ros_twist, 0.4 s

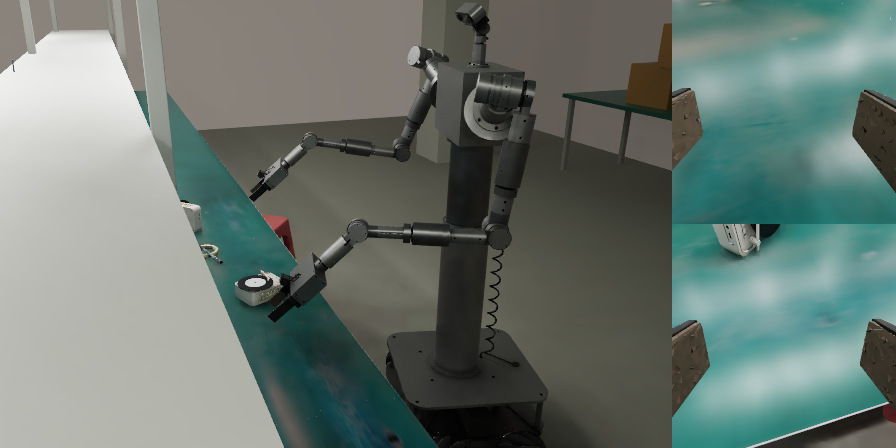R 739 -414 118, 74 -1 -67, -2 -100 0, 78. L 665 444 69, 73 1 -68, -1 -100 -2, 78. Base. Camera 645 1910 835, -9 -94 -34, -100 10 0

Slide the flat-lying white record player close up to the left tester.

right_twist: {linear: {x: 0.000, y: 0.000, z: 0.000}, angular: {x: 0.00, y: 0.00, z: 0.00}}
right_gripper: {position: 0.078}
left_twist: {linear: {x: 0.000, y: 0.000, z: 0.000}, angular: {x: 0.00, y: 0.00, z: 0.00}}
left_gripper: {position: 0.078}
cmd_vel: {linear: {x: 0.046, y: 0.013}, angular: {z: -0.074}}
